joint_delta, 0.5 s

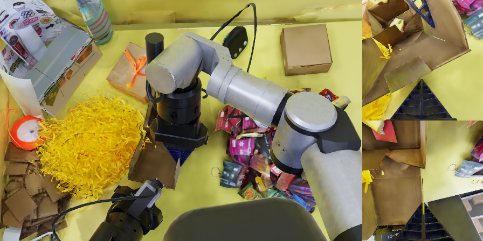R joints -74 -13 63 -50 -92 95 -19, 266 10 89, -50 6 -87, -33 -94 12, 2. L joints 32 19 -26 -126 18 36 126, 229 81 27, 59 -45 -67, -70 -70 -15, 0. Camera 146 26 1122, 20 -3 -98, -15 -99 0

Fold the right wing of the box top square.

R500500500500500500500498 L474503484514466498462500
